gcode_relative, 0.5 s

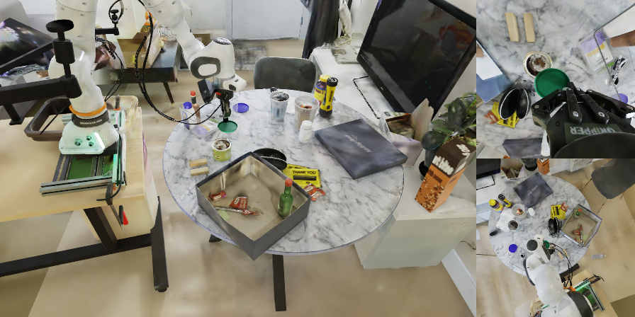R 513 -6 126, -1 -2 -100, 1 100 -2, 3. Camera 307 -1080 907, 17 71 -68, 97 -24 -1

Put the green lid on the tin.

G91 G1 X-16.6 Y-35.8 Z-24.2 A0.0 B0.0 C0.0 S0.0
